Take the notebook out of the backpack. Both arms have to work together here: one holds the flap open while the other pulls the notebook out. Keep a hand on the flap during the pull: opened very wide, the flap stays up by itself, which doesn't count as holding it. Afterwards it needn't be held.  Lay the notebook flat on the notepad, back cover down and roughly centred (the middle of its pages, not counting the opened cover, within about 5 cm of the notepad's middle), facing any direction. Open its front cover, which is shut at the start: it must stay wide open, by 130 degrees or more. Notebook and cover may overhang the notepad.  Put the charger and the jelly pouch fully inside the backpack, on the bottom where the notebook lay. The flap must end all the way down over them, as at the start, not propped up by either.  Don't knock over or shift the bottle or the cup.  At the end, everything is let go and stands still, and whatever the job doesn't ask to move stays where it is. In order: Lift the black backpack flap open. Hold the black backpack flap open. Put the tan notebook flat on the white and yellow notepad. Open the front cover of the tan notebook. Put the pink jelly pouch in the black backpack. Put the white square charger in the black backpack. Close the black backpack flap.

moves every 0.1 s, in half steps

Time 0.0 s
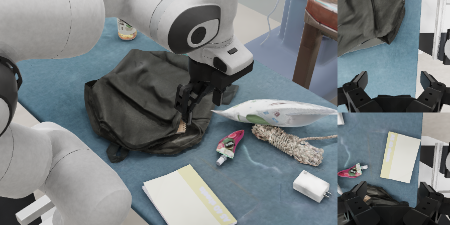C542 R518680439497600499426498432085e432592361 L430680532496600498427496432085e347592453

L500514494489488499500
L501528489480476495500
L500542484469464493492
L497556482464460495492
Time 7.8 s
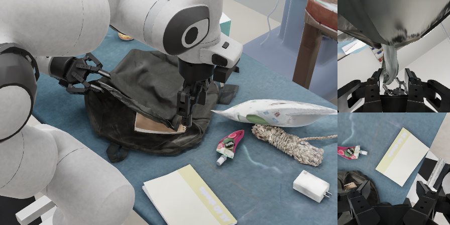C542 R514686446500600496461496408074e437590361 L455717513588505452544451575036e397598515

R490548525489442497494 L520464520452492529500
R488546526489440497500 L520466522452492529500
R488546526488440495493 L520468522452492529500
R488546526488440495500 L520472522452492531500
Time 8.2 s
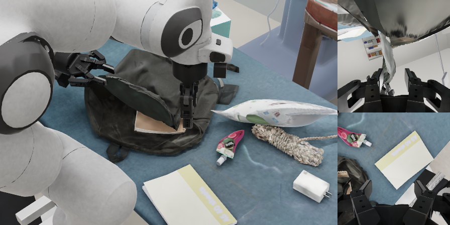C542 R512691450503600493489493401067e442588363 L458713518589504455544477587036e395596513

R488546526488442495493 L520476522452494531500
R488548526489442497500 L520480522453494533500
R488548526491442496494 L520484522454494530500
R488548526491442496500 L522488523454494530500
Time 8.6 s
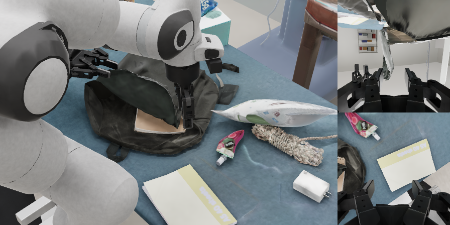C542 R510696454507599491517490402061e445587366 L460712522591505459541505591036e394595512

R488548524491440496494 L522490523452494531500
R486546524489440497500 L522492523452496531500
R486546524489440497494 L524494521452496531500
R486546526489442497500 L526496520452496531500
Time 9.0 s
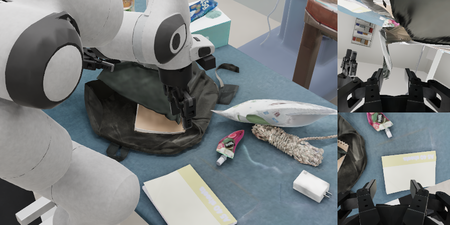C542 R507701458511599490544486411055e449586369 L462711527592506461535532588036e394595512

R486548526491442496493 L526500520452496531500
R486548526491442496500 L525502518452496531500
R486548524491442496493 L523508519450496531500
R486548524489440497500 L523514519450494531500
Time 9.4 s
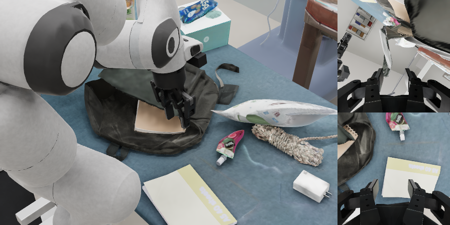C542 R505706462515598491567483428048e452585373 L464712532593508463526557578036e394595512

R484546525489440497494 L521520517450494531500
R484546527491440496500 L521526517450496531500
R484546525491444496494 L520530515452496531494
R487542522491452496500 L520530515457498527494
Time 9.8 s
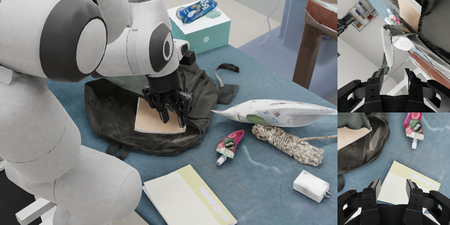C542 R503710466519598493584480450042e454584378 L465713535593510465515576563032e395596512

R488538518491458496500 L519530512465498524495
R493530512493470498500 L517526504476500519500
R492526510496474499500 L515524502478500518500
R494524510496474499500 L515522502478500518500
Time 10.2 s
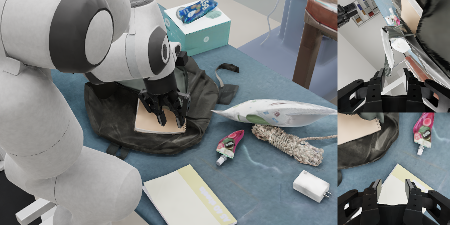C542 R502713468521598493590478463040e456584381 L466715537593512466509584553030e396597514

R492524510495472497500 L516520504476500519500
R492528510495472497500 L518520506475500517500
R492528508495476497500 L517520504479500516500
R493524504496482499500 L515518502485502512500
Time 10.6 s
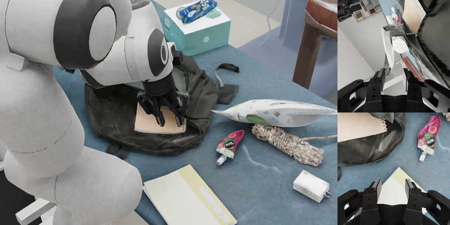C542 R501715469523597495594477474040e457584383 L467716539593513466504590544030e397598514

R494520501496488499500 L514516498490502511500
R496516501498492499500 L514514497494502510500
R496514501498494499500 L513512495496502507500
R496512501 L513510495496502507500
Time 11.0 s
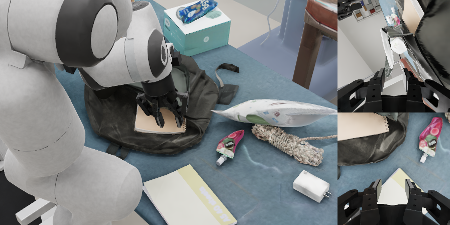C542 R501716470523597495594476477040e457584384 L467717539593514466502591542030e398598515

R496512499 L511508495498502507500
R498510499 L507506496
R500506500 L503502497
hold
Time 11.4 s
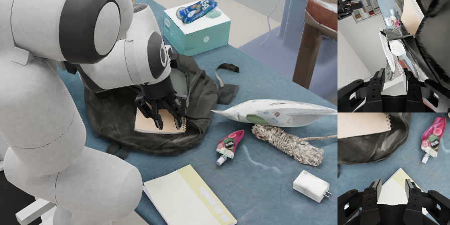C542 R500717469523597494595476479040e458584385 L468719538592516464500591541030e398598515

hold
hold
R502496500
R502496500
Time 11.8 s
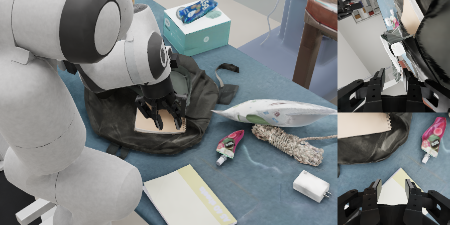C542 R500718469523597494595476479040e458584385 L468719538592516464500591541030e398598514

R502496500
R502496500
R502496500
hold
R480504520500498494500
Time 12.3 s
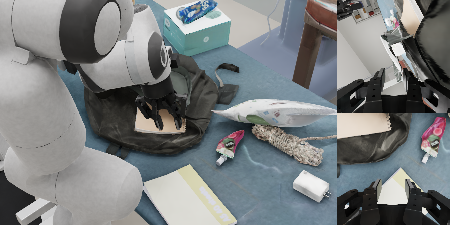C542 R500718469523597494595476479040e458584386 L468719538592516464500591541030e398598514

R458512538499496488500
R439518553498494484500
R424528565496492483500
R423534569494492483500
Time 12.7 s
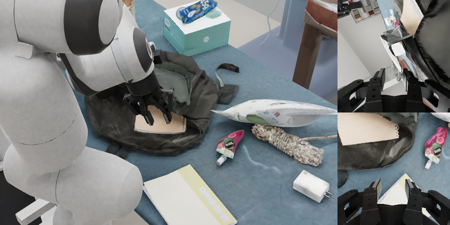C542 R494718474531595496593469481040e457584388 L468719539592516465500591542030e398598514

R429536568494492483500
R433538567491492482500
R434536566491494480500
R434536566491494480500
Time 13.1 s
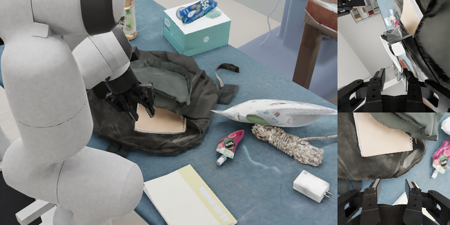C542 R482722485541591497590459487040e457585400 L468719539592516465500591542030e398598514

R433534569491494480500
R431536569491494480500
R433534567491494482500
R453528549493496487500
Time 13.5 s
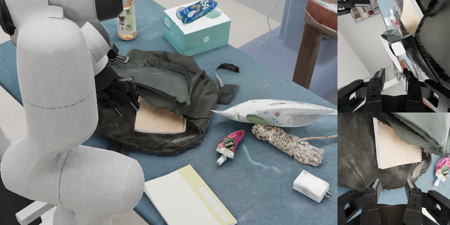C542 R471726494550587498586450492040e458588412 L468718539592516465500591542030e398598514

R462532545493498487500
R473532538495498487500
R476532537494498485500
R478528528495498489500
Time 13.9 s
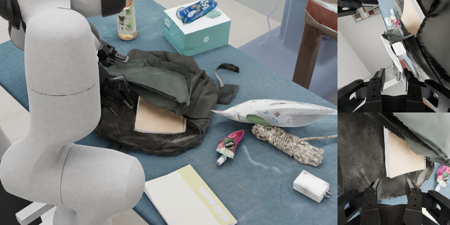C542 R468729499555584498584445494040e458592420 L468718538592516465500591542030e398598514

R488530518496500493500
R501528510497502495500
R509526504
R513524503
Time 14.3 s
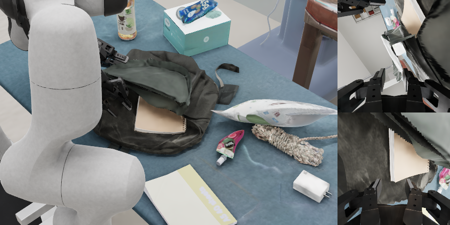C542 R467733501556583498583444495040e458594424 L468718538592516465500591542030e398598514

R515522502
R513522503
R513522503
R509520504
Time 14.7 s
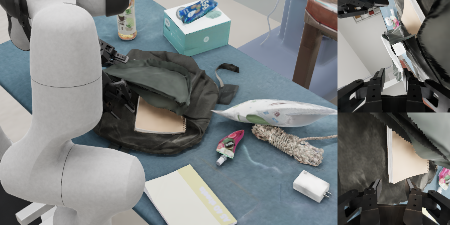C542 R469735500557582497582443495040e458595426 L468718538592516465500591542030e398598514

R505518505
R501514506
R500512506
R500510506
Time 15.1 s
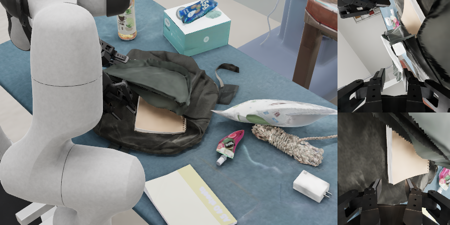C542 R470735500557582497582443495040e459595427 L468718538592516465500591542030e398598514

R499510504
R499510504
R499508502
R500504502
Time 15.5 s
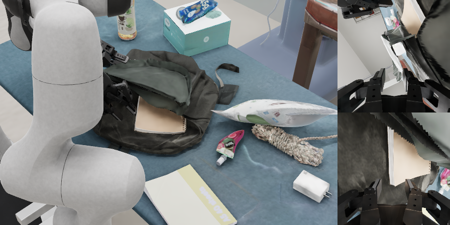C542 R470737501557582496582443495040e459596428 L468718538592516465500591542030e398598514

hold
hold
R498496499
R498496499
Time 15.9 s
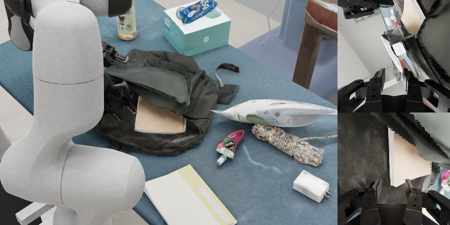C542 R469737501557582496582443495040e459596429 L468718538592516465500591542030e398598514

R500496498
R501496498
R503496497
R503496497
R501496498
R501496498
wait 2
R508508500
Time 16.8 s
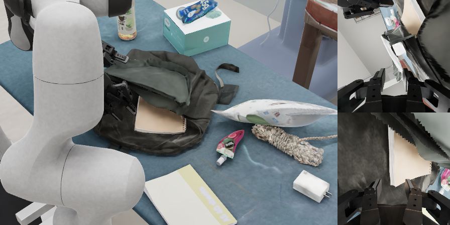C542 R470737501557582496582443495040e459597429 L468718538592516465500591542030e398598514

R515518502
R521528503500498500500
R525536502
R516536500
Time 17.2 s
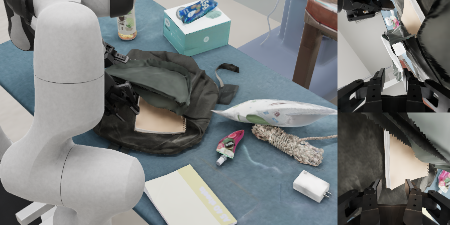C542 R473738501559581497581441495040e460597429 L468718538592516465500591542030e398598514

R513536501
R511534503
R505528505
R508528506500500506500
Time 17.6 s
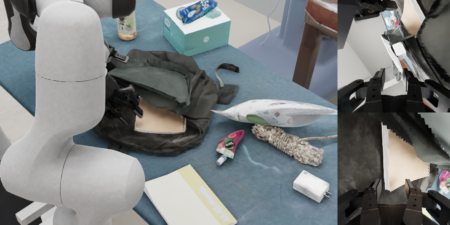C542 R475740501559581496581441495040e461598431 L468718538592516465500591542030e398598514

R508528506500500506500
R508526506
R510528508
R510530508
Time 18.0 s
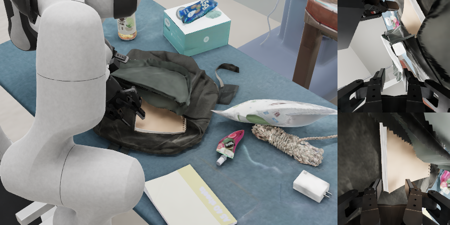C542 R476741500559581496581441495040e462598431 L468718538592516465500591542030e398598514

R508528508
R504526507
R500522508
R498520509
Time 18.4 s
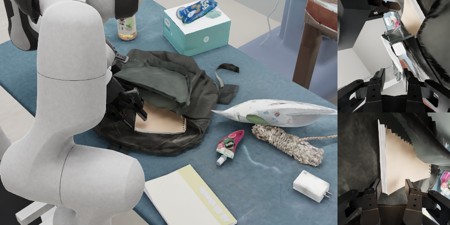C542 R477743500558581495581441496040e462599432 L468718538592516465500591542030e398598514

R496518509
R498518509
R498516507
R499512504
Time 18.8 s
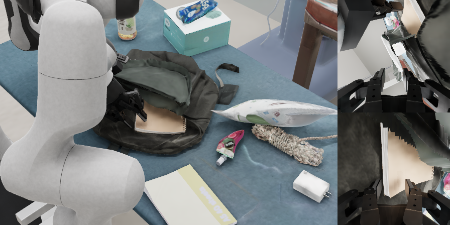C542 R477744501557582496582443495040e463600433 L468718538592516465500591542030e398598514

R499508502
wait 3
R500504500
R502506501
R502506501
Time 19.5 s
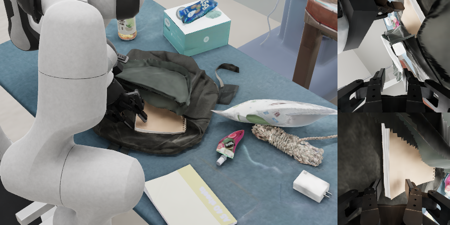C542 R477745501557582496582443496040e463600434 L468718538592516465500591542030e398598514

R502506500
R502506500
R502506500
R502506500
R502506500
R502506500
R502506500
R502506500
R502506500
R502506500
R502506500
R502506500
R502506500500500500460 L500502502500502500470
R502506500500500500460 L500502502500502500470
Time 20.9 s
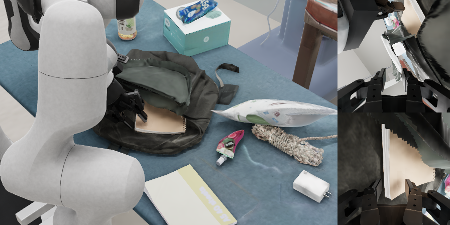C542 R477745502557582497582443496033e463600434 L468718538592516465500591542020e398598514

R502506500500500500461 L500502502500502500472
R501500498500500500475 L500502500498502500487
R499496496500500500478 L500502500498500500488
R499496496500500500478 L500502500498500500488
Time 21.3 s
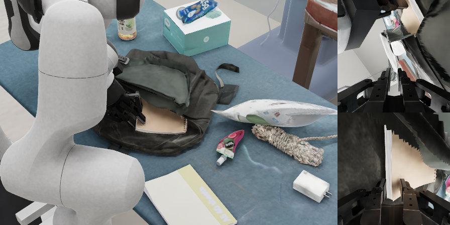C542 R478746502557582497582443496023e463601434 L468718539592516465500591542011e398598514

R499496496500500500478
R499496496
R499496496
R499496496
R499496496
R499496496
R499496496
R499496496
R499496494
R499496496
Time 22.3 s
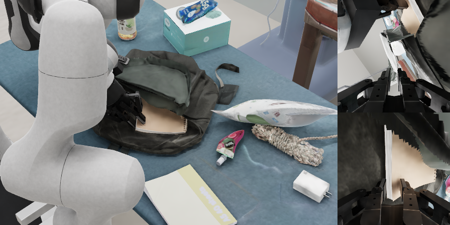C542 R478746502557582497582443496023e463600434 L468718539592516465500591541011e398598514

R499496494
R499496494
R499496494
R499496494
R499496494
R499496494
R499496494
R499498496
R499498496
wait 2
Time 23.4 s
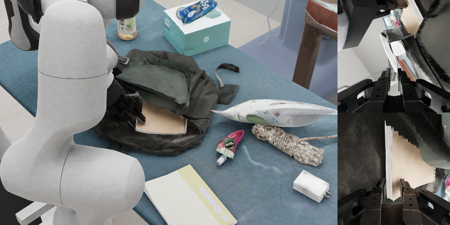C542 R478745501557582497582443496022e463600434 L468718539592516465500591541011e398598514

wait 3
R493486498497502497490
R488472493494504493490
R477462481493502489490
R466456472491498490490
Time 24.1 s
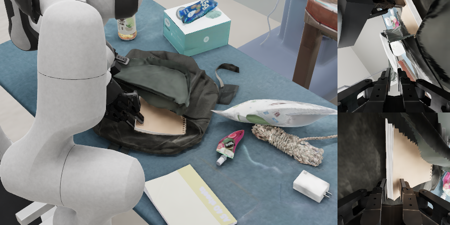C542 R476743500559581496581441496021e462599432 L468718539592516465500591541011e398598514

R454458458494492491490
R449460447495486495490
R449462437495484497490
R448464433497482497490
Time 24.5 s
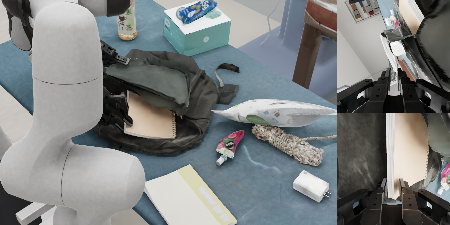C542 R468740493561580499580439503019e458596427 L468719539592516465500591541011e398598514

R450462434498482500490
R448462435499482502490
R452458434496486509490
R455454431493490514490
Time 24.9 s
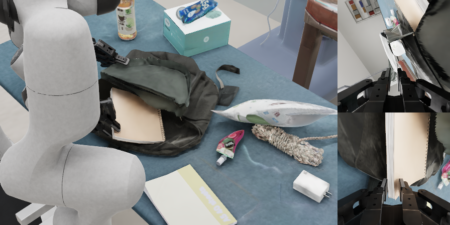C542 R461737484559581503580441510019e455591417 L468719538592516464500591541011e398598514

R460446434490490517490
R467442434490490517490
R479432441482490517490
R490424447475492517490
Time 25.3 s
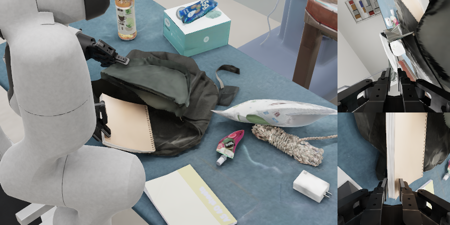C542 R456730473552586499585449516018e452586403 L468719538592516464500591541011e398598514

R503412456467492517490
R514406459463492516490
R521406462460496514490
R523410461458500515490
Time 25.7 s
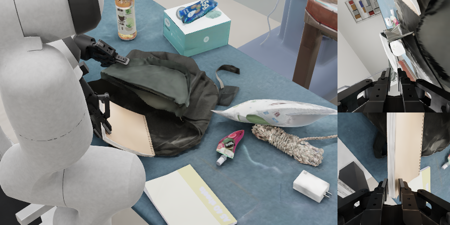C542 R459719466546587484588459525017e451584389 L468719538592516464500591541011e398598514

R524418463464516513490
R522424465470530510490
R523432467473540509490
R525436469473544509490
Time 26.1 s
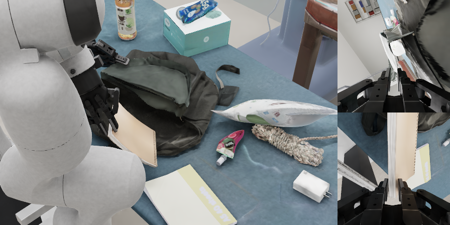C542 R464710458540585465592463515016e452584385 L468719538592516464500591541011e398598514

R527442468475546508490
R526448466479548505490
R522466457492544494490
R518480450505538480490
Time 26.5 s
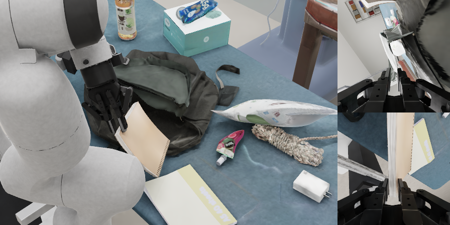C542 R470705453532582452592462496015e452584384 L468719538592516464500591541011e398598514

R516498442513532472490
R520506433518528464490
R532514432519528460490
R544522439518528458490
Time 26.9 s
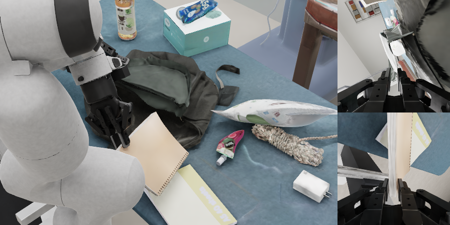C542 R473709443536579450582447477015e451584380 L468719538592516464500591541011e398598514

R554532445515530461490
R560540452509530465490
R548530469506522474490
R545534474504524474490
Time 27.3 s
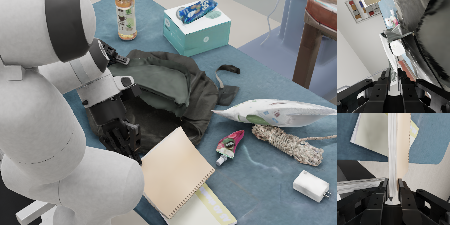C542 R481715433542574448566436461015e449585379 L468719538592516464500591541011e398598514

R545542476501526473490
R536538487501522479490
R527554491498516486490
R522566496497510488490
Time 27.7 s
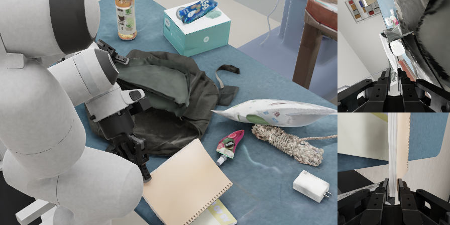C542 R486720428543571445554431452015e450584383 L468719539592516465500591541011e398598514

R512580507498504492490
R503584514
R498570517496500499490
R493560522
